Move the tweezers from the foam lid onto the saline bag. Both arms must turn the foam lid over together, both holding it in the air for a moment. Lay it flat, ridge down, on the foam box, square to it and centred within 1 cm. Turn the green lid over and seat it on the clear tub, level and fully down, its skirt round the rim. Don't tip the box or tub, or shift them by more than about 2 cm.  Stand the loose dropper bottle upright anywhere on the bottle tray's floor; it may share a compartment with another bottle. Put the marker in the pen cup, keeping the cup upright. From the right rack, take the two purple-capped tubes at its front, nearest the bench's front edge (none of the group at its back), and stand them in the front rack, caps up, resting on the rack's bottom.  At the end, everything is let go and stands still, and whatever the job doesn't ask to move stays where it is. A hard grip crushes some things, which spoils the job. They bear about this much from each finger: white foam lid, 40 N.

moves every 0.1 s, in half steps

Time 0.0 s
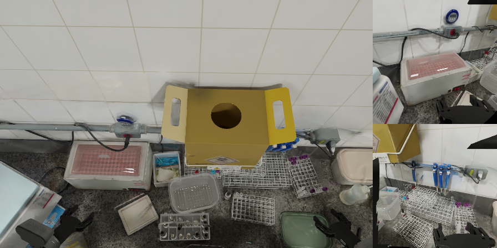C562 R613739288472556578594499534062e612731201 L404744293532560573592497462062e401734209

R509518518491488476500
R521534536481476449500
R526536547477468440500
R528536548477466442500
R528534548476464444500
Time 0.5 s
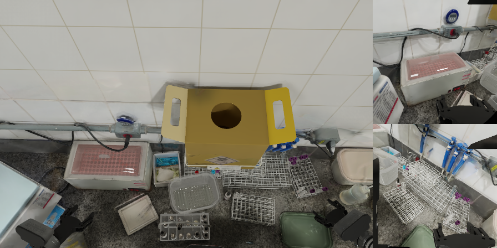C562 R618749297484578561576470558062e621722212 L404744293532560573592497462062e401734209

R528534546474464447500
R528532548471460450471
R528530548470458452471
R529528550469456457481
R527528551468454461500
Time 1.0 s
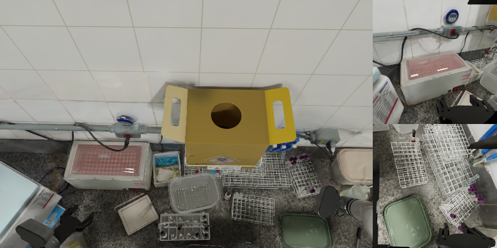C562 R625760307502595533533469589034e626708235 L404744293532560573592497462062e401734209

R525526551465454464500
R523526552463454467500
R519522551468458474500
R513522544469462480500
R505516532478474488500
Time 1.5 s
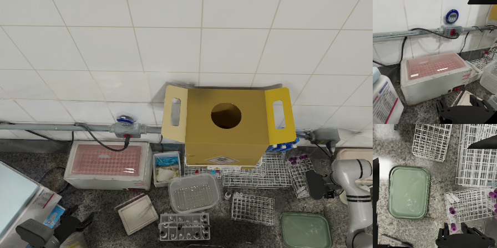C562 R632767317518598506492496600034e618701261 L404744293532560573592497462062e401734209

R498510523486484494500
R499504513493492496500
R498500507
hold
hold
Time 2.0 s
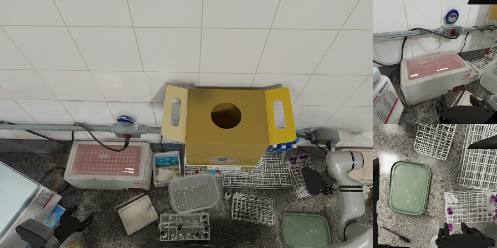C562 R632768319520598502487500599034e614701267 L404744293532560573592497462062e401734209

hold
R491534498
R480568497
R482572495
R493558496
R498538499
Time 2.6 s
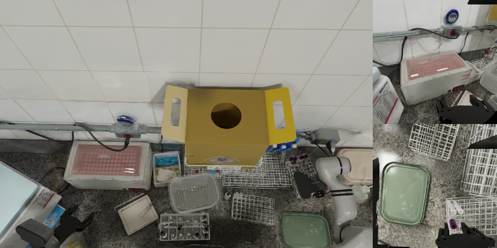C562 R629781319521598502487501599034e615708265 L404744293532560573592497462062e401734209

R497526497
R500510500500500500474
R501504502500500500474
R501502504500500500484
R499500504500500500493
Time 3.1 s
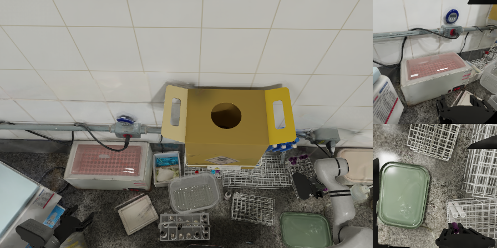C562 R629783319521598502487501599015e614709265 L404744293532560573592497462062e401734209

R499500502500500500493
R498500501500500500493
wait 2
R498462501
R498426501
R497404505
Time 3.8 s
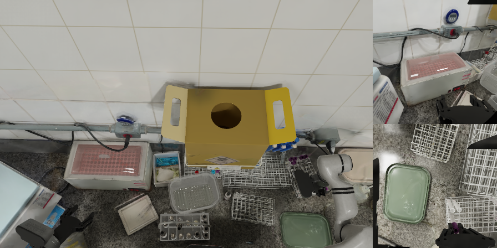C562 R629774319521598501487501599015e614705267 L404744293532560573592497462062e401734209

R494404500502498499490
R469412494502494501490
R449422490502492501490
R418446482500488500490
R397462475500486500490
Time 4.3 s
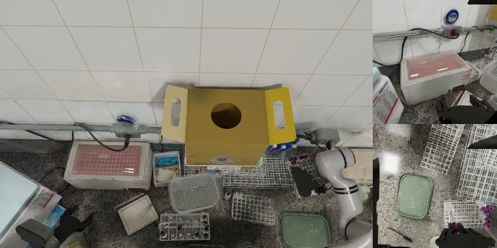C562 R616756316521598504481500598015e613696268 L404744293532560573592497462062e401734209

R381482469501486502490e490480509
R377494469500488500490e484478515
R377502471498488501490
R377508471498488501490
R381524469498490501490
